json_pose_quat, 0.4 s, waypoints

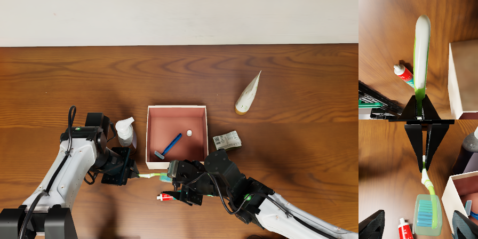R 197 62 142, 18 84 -52, 98 -21 -1, 62. L 226 164 97, -13 -48 -87, 97 -23 -2, 6. Camera 70 50 857, 39 -2 -92, -3 -100 1
{"right": {"position": [0.197, 0.062, 0.142], "rotation": [0.311, -0.681, -0.544, -0.378], "gripper": 0.062}, "left": {"position": [0.226, 0.164, 0.097], "rotation": [0.152, 0.755, 0.603, -0.210], "gripper": 0.006}}

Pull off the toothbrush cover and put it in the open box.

{"right": {"position": [0.204, 0.067, 0.147], "rotation": [0.310, -0.685, -0.534, -0.387]}, "left": {"position": [0.226, 0.163, 0.097], "rotation": [0.156, 0.758, 0.597, -0.210], "gripper": 0.000}}
